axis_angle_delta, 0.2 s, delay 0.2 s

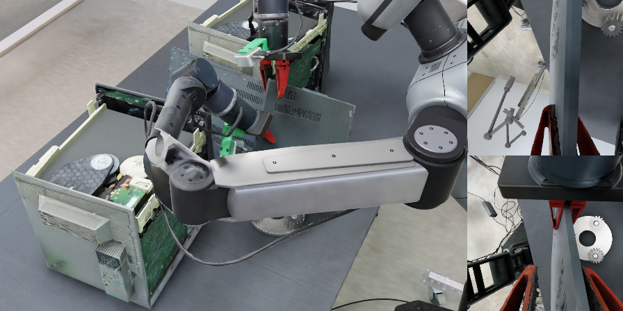R 323 65 361, -25 44 -86, 87 -28 -40, 31. L 310 109 274, -48 -43 -76, 88 -29 -38, 4. Camera -18 904 1015, 34 -65 -68, -89 -46 0

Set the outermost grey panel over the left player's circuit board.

right position: 1.1 -1.4 2.3; rotation: -0.15 -0.93 -0.34 0.8; gripper: 3.2
left position: -0.6 1.0 -1.6; rotation: -0.64 0.64 0.42 1.1; gripper: 0.0
